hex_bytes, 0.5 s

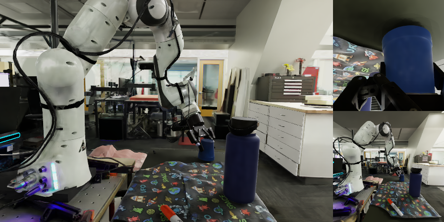R 189 265 821, 33 77 -55, 85 1 53, 65. Camera 318, 0 12 99, 100 -2 0

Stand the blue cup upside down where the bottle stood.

7F87FE8017E97F780AB7C
